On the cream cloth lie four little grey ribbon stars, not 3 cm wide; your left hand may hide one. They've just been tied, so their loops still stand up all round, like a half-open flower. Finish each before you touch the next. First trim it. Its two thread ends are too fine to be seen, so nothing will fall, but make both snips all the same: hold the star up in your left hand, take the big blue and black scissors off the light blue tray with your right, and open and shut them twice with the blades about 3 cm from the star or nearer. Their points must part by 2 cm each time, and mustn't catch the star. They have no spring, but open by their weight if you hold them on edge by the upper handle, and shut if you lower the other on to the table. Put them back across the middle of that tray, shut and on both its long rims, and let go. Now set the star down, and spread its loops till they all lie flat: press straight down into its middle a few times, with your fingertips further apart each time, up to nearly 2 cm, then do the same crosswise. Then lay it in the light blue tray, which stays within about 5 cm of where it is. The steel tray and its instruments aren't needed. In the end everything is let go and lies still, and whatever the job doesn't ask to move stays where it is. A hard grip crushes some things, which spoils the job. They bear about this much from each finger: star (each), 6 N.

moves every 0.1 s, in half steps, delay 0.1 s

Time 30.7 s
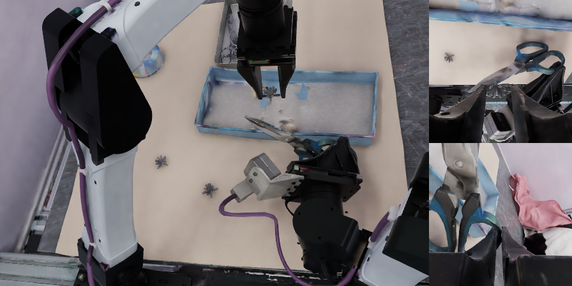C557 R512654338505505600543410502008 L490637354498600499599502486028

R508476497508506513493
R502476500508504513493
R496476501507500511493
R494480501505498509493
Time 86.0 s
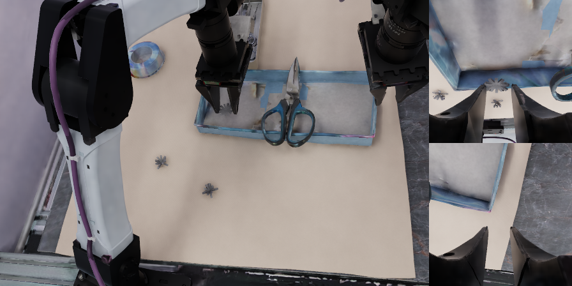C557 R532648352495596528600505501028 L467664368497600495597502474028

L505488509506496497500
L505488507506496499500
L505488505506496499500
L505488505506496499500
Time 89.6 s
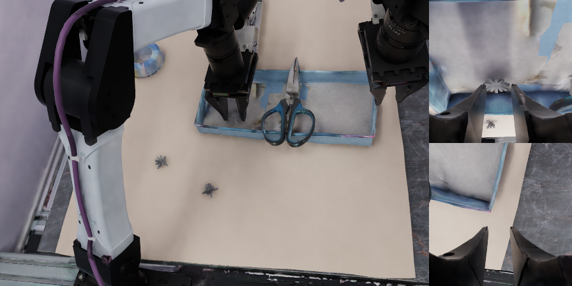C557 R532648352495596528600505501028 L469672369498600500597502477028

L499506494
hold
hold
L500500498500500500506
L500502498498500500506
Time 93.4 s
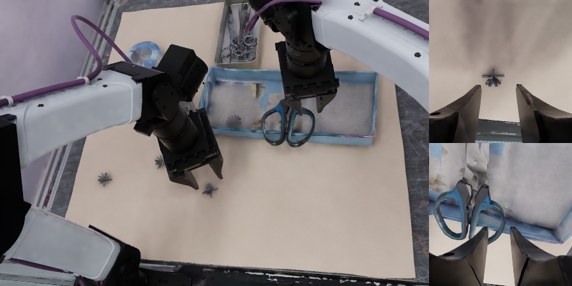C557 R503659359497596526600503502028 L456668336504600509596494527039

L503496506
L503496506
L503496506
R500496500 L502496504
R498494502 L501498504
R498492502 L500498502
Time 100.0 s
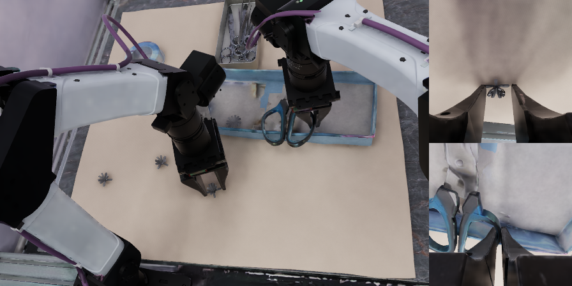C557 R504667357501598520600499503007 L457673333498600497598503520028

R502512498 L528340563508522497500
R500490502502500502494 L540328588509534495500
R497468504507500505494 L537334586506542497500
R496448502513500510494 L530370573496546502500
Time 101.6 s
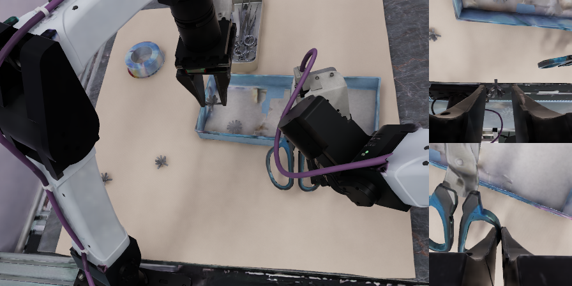C557 R506663336489567573599500515007 L467638355497600496599503487028

R480404531601514487494 L502496504
R484416534589514474494 L502496504
R494446529577516460494 L502496502
R503464520565518453494 L502496502
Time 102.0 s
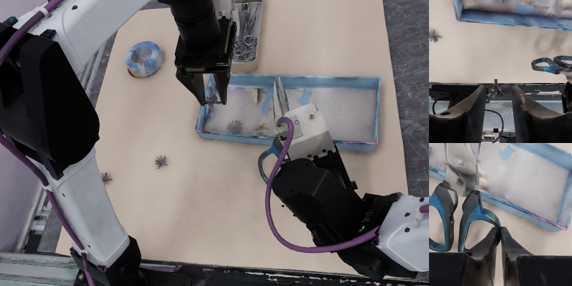C557 R503661337493535593596478516007 L467638355497600497599503486028

R504466514559518456494 L502496500
R511474507543516462494
R517488504530516466494
R519494504515514474494
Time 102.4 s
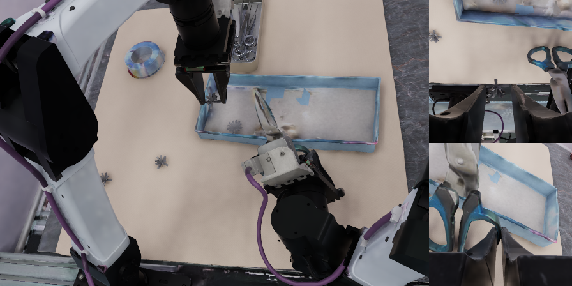C557 R501659338499509600591459504008 L467638355497600498599502486028

R519500504505512479494
R514504500500510484494
R512506500498508486494
R510508501499508490494
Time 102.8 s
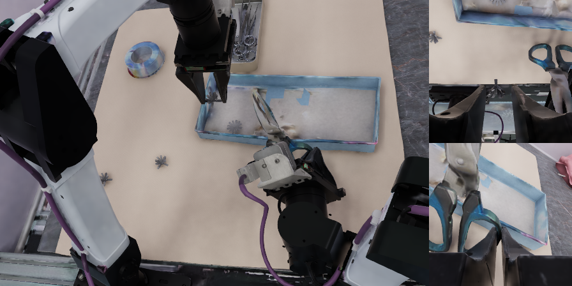C557 R502658339502504600589454500007 L467637356498600499599502486028

R508508501499506490494
R508508501499506492494
R506508499497506492494
R506508499497504492494
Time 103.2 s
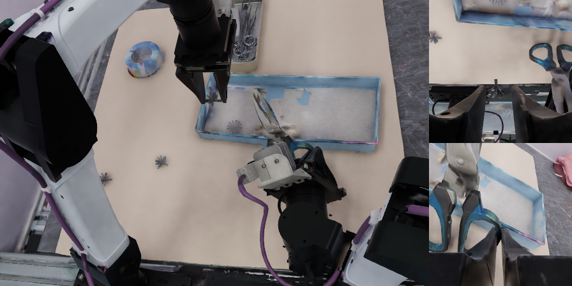C557 R503658339503503600588453499007 L467637356498600499599502486028

R504508499497502492494
R502510498497500494494
R502510498497500494494
R502510498
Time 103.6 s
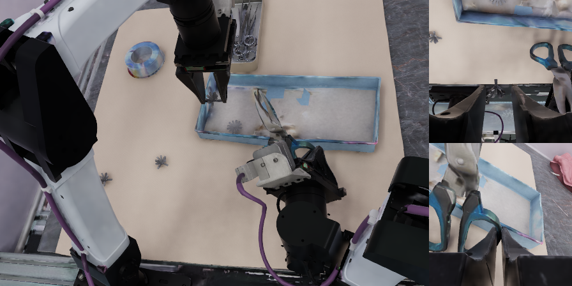C557 R503658339506503600588452497007 L467637356498600499599502486028

R500508498 L520502495
R500508498 L540500495
R500506498 L566500493
R500506498 L584500497
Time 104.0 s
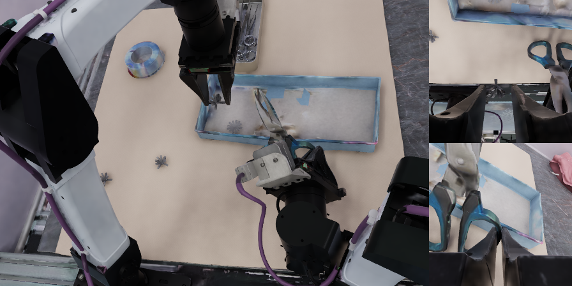C557 R503658339506503600588452496007 L470637354497600499599502485028

R500506498 L583502501
R500506498 L572504497494492501500
R500506498 L550502496494492503500
R500506498 L536500495494492503500
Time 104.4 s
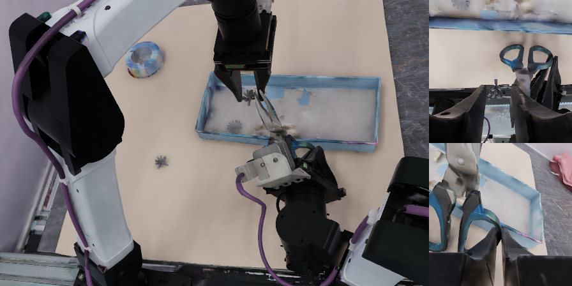C557 R503658339506503600588452496007 L483637354499600501599501483028

R500506498 L520500497494494503500
R500506498 L510502497494494503500
R500506498 L504504499494496503500
R500506498 L502504500494496503500
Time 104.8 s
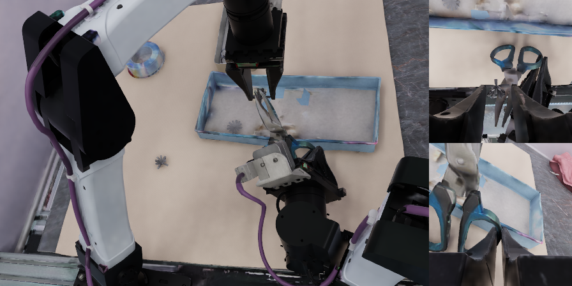C557 R503658339506503600588452496007 L486637354499600501599501485028

R500506498 L502504500494498503500
R500506498 L502504502494498503500
R500506498 L502504502
R500506498
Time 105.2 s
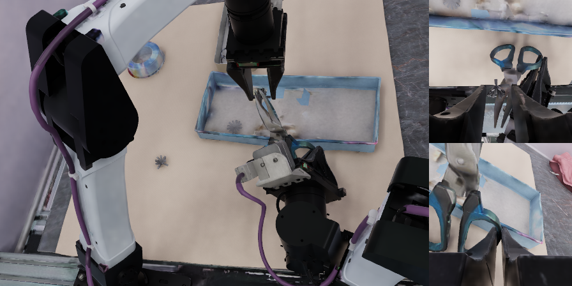C557 R503658339506503600588452496007 L486637354498600500599502486028

R500506498
R500506498
R500506498
R500506498
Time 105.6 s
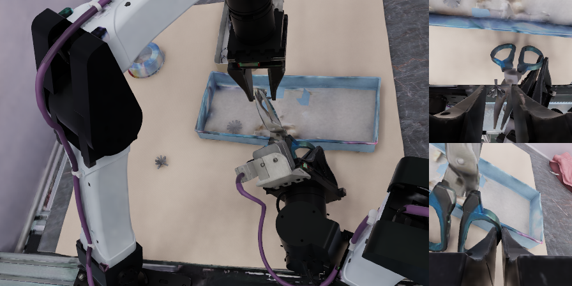C557 R503658339506503600588452496007 L486638354497600499599503486028

R500506498
R500506498
R504508498498498498494
R508508497498500500494
R514506496498498498494
R520506495
R530500496496496486494
R534494496495494478494
R528492494495492476494
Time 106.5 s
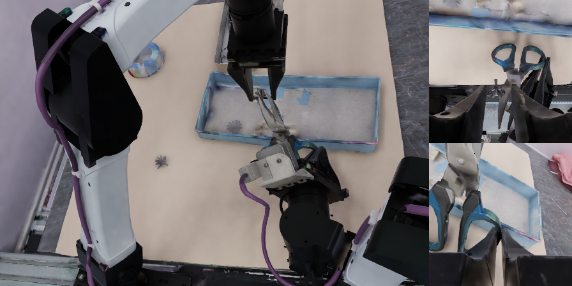C557 R504658339506503600588452496007 L486637354497600499599503486028

R524488497492490471494
R522484499492486467494
R522478501491484461494
R520476501491484459494
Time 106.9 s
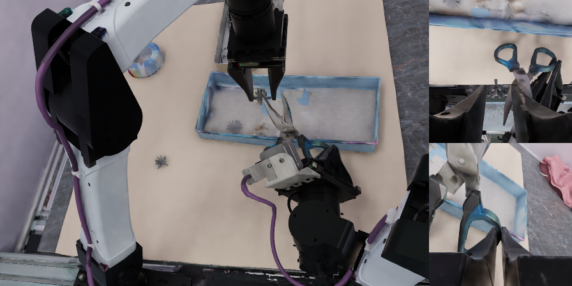C557 R509656338506505600581441498007 L486637354497600499599503486028

R508482503494486471494
R502488502495488480494
R500494500497490490494
R500494500499490494494
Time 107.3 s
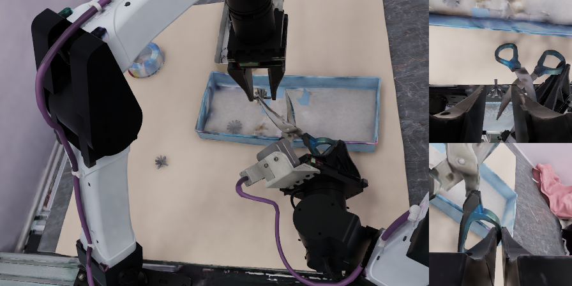C557 R511654338504507600572431502007 L486637354497600499599503486028

R500500500500500500494
hold
hold
hold
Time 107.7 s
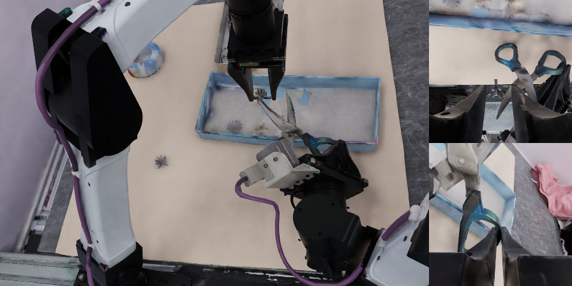C557 R511654338504507600572430502007 L486637354497600499599503486028

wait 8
R488506502501500510494
R480510501502502518494
R470514502505504526494
R470516500506506528494
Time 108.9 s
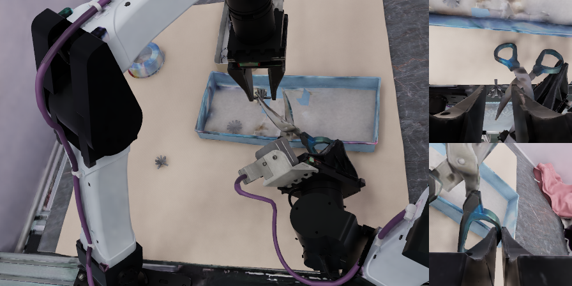C557 R510655339505507600575434501007 L486637354497600499599503486028

R467518498506508529494
R465516494506510529494
R465512494503508524494
R469510494502508518494
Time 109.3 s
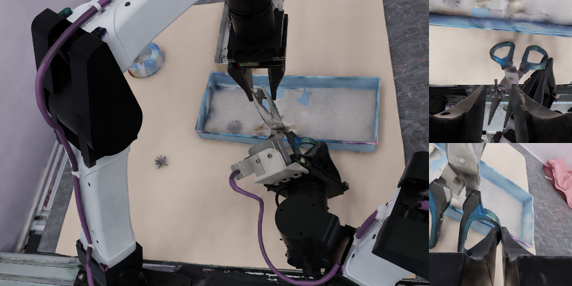C557 R504657340507504600583445497007 L486637354497600499599503486028

R473506493501506510494
R475504495501504508494
R481504494
R487502494
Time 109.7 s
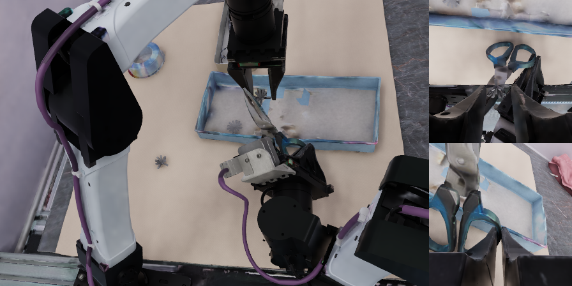C557 R500658341509504600586449494007 L486637354497600499599503486028

R495502493
R503504490501500508494
R511502489501498506494
R519502488501498504494
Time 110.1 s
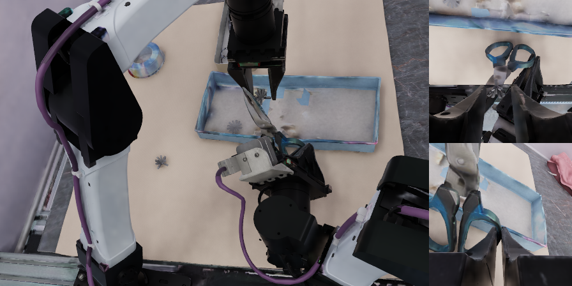C557 R500658341510504599586449493007 L486637354497600499599503486028

R531496488499496492494
R537488489498494482494
R531486490495494480494
R531482492494492472494
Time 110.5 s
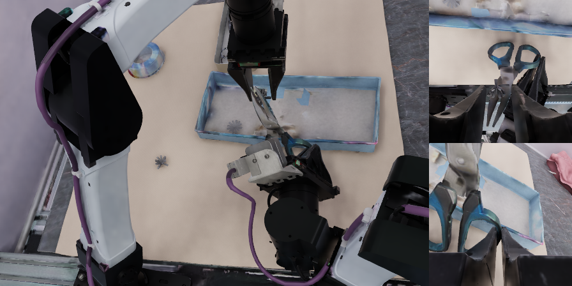C557 R502658340510504599587450494007 L486637354497600499599503486028

R531478494494490467494
R533474494493490461494
R531472494492488457494
R520478495494490467494
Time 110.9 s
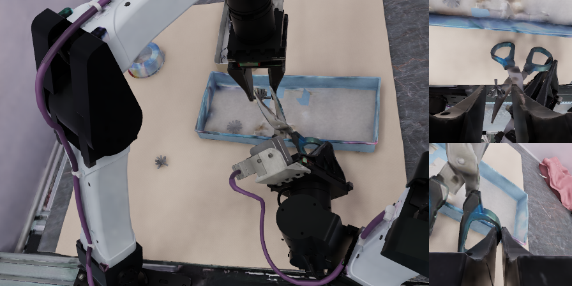C557 R507655339508506600579439498007 L486637354497600499599503486028

R512484496497492478494
R505488495498494486494
R505492495499496490494
R500500500500500500494
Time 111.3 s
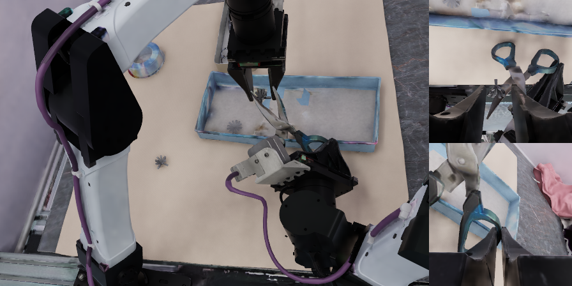C557 R508654339506507600573432500007 L486637354497600499599503486028

hold
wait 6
R492506499501500506494
R486510500502504514494
R478514501505506522494
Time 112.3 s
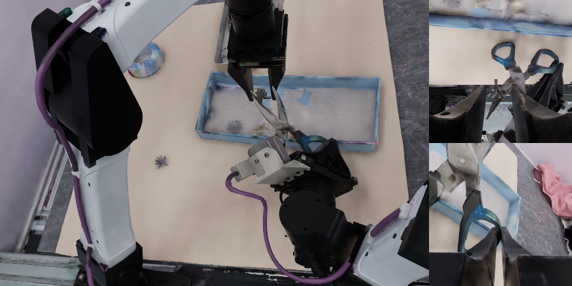C557 R508654339506507600574433500007 L486637354497600499599503486028

R474516499505506526494
R475514495505508526494
R479512495505510524494
R485510494505510520494
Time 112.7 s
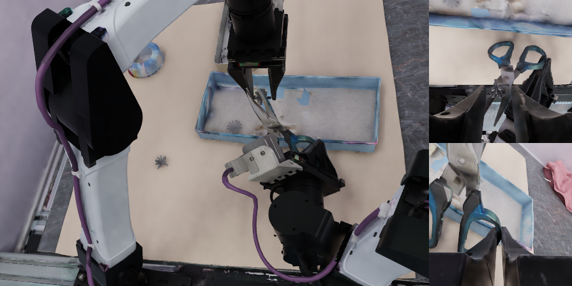C557 R503656341506506600581442498007 L486637354497600499599503486028

R487506494504508516494
R491504493502508512494
R489502493501506510494
R485502494501504508494
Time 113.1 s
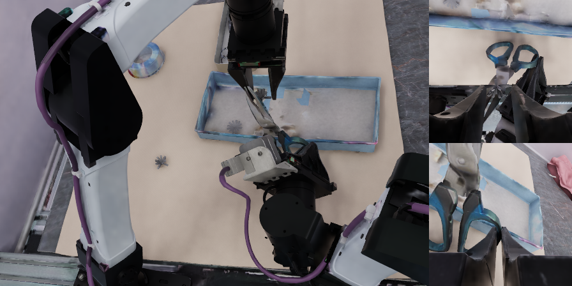C557 R501657341509505600585447495007 L486637354497600499599503486028

R479500497503502506494
R479500497
R482500498
R484498498 L501500496
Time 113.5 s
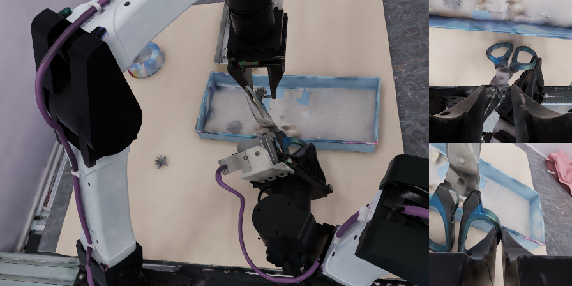C557 R500657341512505599585448492007 L486638354497600500599503486028

R485498496 L501500496
R485496496 L501500496
R500500500500500500494 L501500496
L501500496
L501500496
L501500496
L501500496
L501500496
L501500496
L501500496
L501500496
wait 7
L501498504
L501496510
L504494516
L503492522
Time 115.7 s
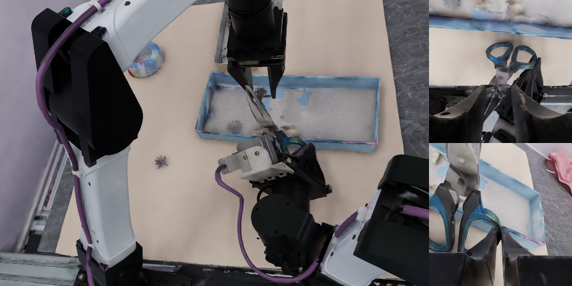C557 R500657341513505599585449491007 L486637354497600499599503486028

L501496522
L499502520
L491508521
L489510522505500505500
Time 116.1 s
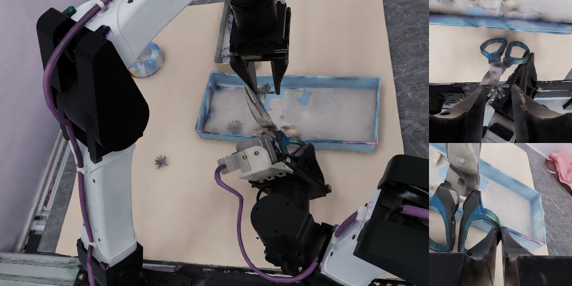C557 R500657341512505599586449492007 L488635354499600496599500487028

L489510524507500505500
L489510524507500505500
L489508524507500505500
L492506519504500503500
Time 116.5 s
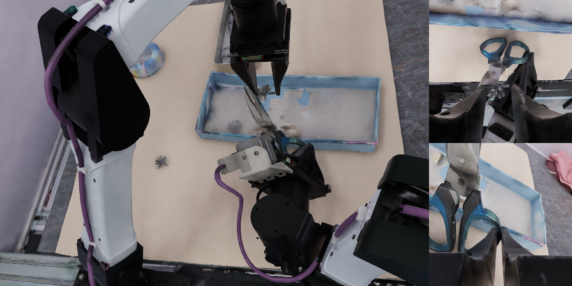C557 R500657341512505599586449492007 L488636354499600496599500486028

L494504519506500503500
L494500515
L495498511
L499498506
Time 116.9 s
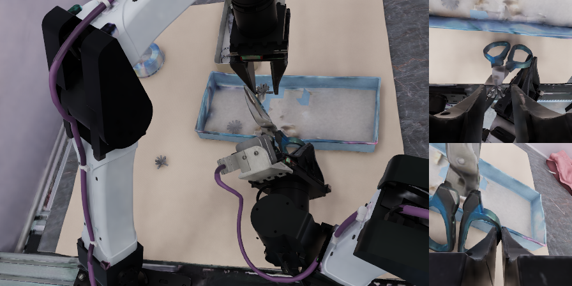C557 R500657341512505599586449492007 L487637356497600497599503486028

L501498504
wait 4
R506502497
R510502497501502504494
R518502496500500502494
R524500495500500500494
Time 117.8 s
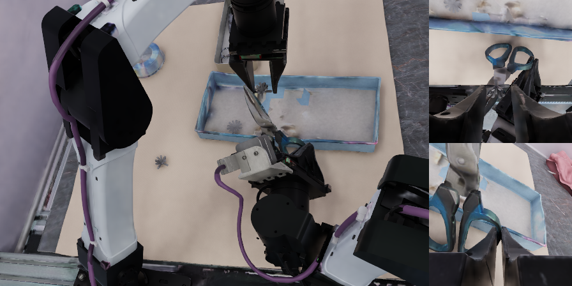C557 R500657341512504599586449492007 L487637356497600498599503486028

R532494496497498490494
R536486497495496480494
R532486498495496478494
R530482498492494473494
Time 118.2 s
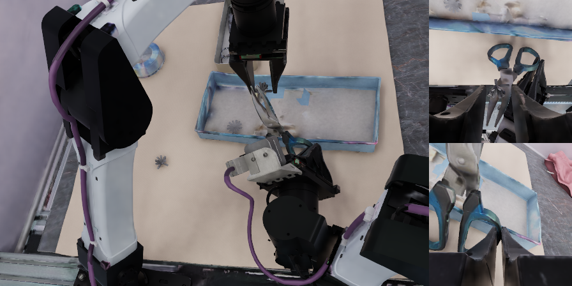C557 R503657340510504599585447493007 L487637356497600498599503486028

R528478500492494469494
R530476500491494465494
R526474501491492463494
R516480502494494472494
